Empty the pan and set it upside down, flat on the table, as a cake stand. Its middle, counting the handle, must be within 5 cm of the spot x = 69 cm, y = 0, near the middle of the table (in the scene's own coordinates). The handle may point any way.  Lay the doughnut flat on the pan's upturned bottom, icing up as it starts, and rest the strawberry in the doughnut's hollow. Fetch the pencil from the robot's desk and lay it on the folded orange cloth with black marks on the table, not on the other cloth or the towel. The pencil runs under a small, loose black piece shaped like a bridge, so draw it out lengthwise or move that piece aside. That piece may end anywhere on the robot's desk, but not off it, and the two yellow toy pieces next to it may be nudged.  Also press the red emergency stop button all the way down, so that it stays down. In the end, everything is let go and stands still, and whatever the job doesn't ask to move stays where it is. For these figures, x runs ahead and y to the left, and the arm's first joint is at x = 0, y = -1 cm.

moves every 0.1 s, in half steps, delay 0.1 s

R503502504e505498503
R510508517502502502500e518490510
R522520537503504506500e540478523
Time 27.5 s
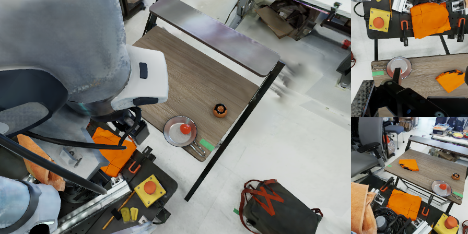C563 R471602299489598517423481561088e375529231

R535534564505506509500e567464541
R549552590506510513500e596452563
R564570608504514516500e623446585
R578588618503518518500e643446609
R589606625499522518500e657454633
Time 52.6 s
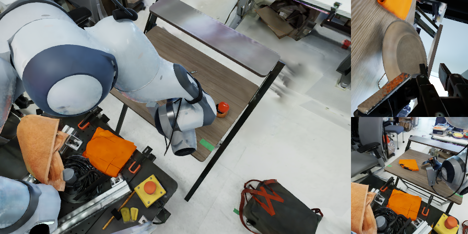C563 R498684389487520597471405515032e454564309

R506502483489510506507
R510514474479516509500
R516524469471520512500
R516536469468520515500
R516542471468520517500
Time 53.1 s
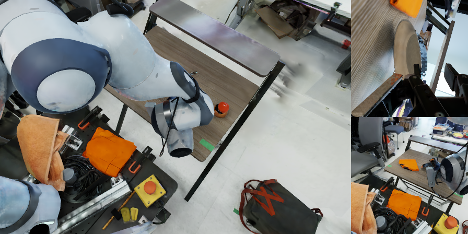C563 R500689385494532595475408530039e453561309

R515548476470518518500
R515554480470516518500
R514554484476512518500
R515552490480510517500
R515552494484508516500
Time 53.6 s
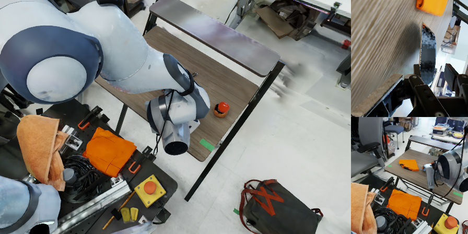C563 R501697380499548588485413547039e450560311

R517556493486508516500
R516550486492504513500
R517542477494502511500
R516526469493500509500
R513510466491500509500
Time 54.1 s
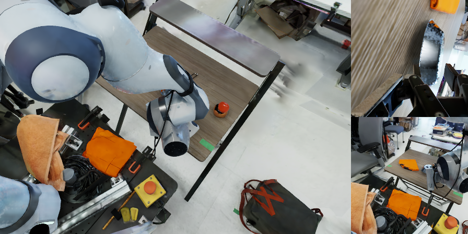C563 R503702375500553585491416553039e449560311

R511480462479500511500
R508454460466500513500
R531430463449502511500
R555412472441502509500
R596412480430504506500
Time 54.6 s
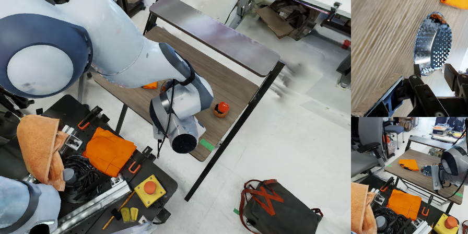C563 R508696367497570571494429570039e445555311

R632426487424506503500
R664454489417506500500
R686482489413508496500
R686510487414508494500
R674534489417506496500
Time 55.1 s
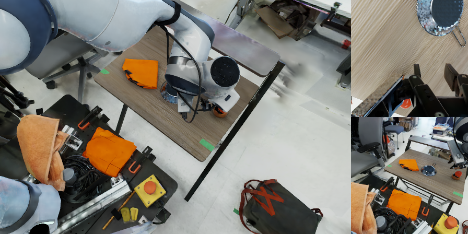C563 R533678364499595531495469595039e439554315

R636552491433504500500
R606556491445502500500
R568554492464502501500
R543546492476502501500
R527534488484502504500
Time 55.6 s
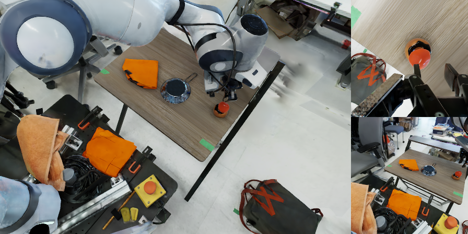C563 R549682365502600505496495600039e444570323

R518526487488502504500
R514520486491502505500
R512520486491502505500
R511518492492502503500
R511510505
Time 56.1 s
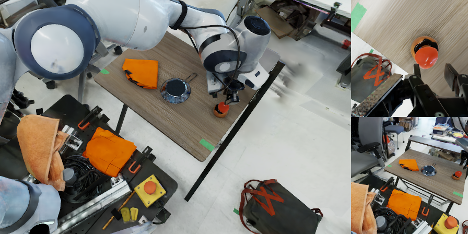C563 R551685361499600500497500600039e446575324

R506502513
R503496518
R500492512
R499492506
R498496500
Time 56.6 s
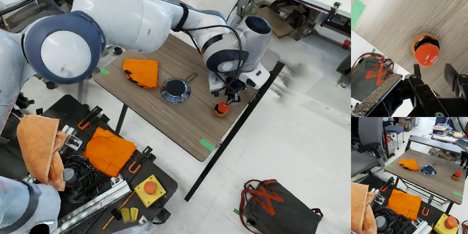C563 R552685363500600499497501600039e447578324

R495498497
R495498497
R496498499
R496498499
R494498499
R496496499
R496496499
R496496499
R496496499
R496498499
R496500499
hold
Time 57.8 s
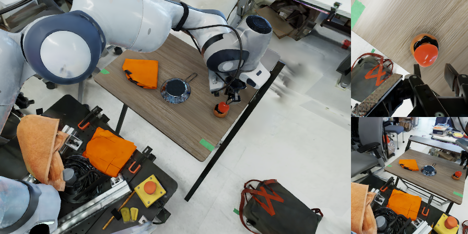C563 R552685363500600499497501600039e447577323

hold
hold
hold
hold
R500508500500498500540
R500514500500498500540
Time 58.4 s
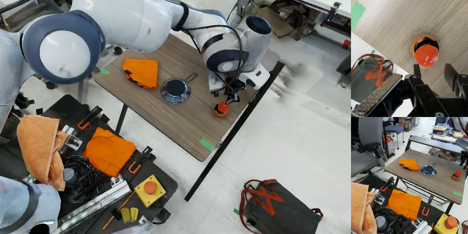C563 R551685363499600499498501600041e447577323

R498530500500498498539
R498544498500498498530
R500558498500498498521
R502568500499498496513
R508578499
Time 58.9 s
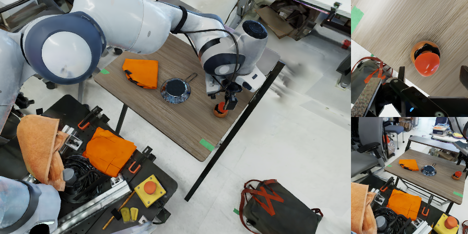C563 R549691363498600499497501600081e447578324

R512586500
R516588502
R521586503
R523576507
R526566510506500497500
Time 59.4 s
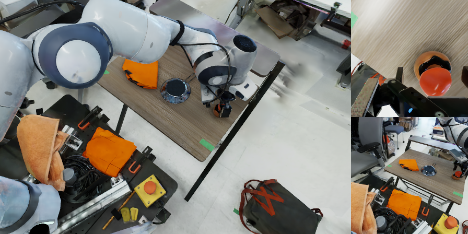C563 R547704361498600497497503600081e448584325

R526552514506500497500
R527540516508500497500
R527530516508500497500
R525522517506500497500
R524520515506500497500
